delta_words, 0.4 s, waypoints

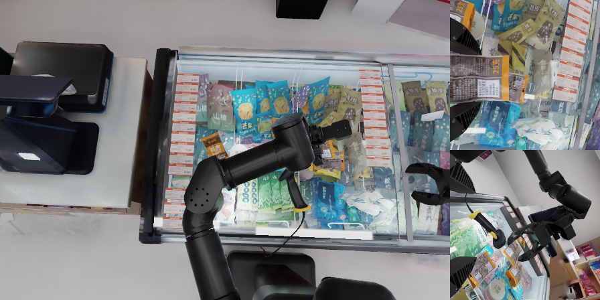R 550 886 124, -97 19 12, 19 45 87, 86. L 319 973 244, 47 88 4, 15 -4 -99, 66. Camera 1078, 0 97 24, 100 0 0

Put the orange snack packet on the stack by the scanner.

R right 0 tipaway 0 close 1 L right 70 down 55 near 15 cw 11 tipright 1 close 10
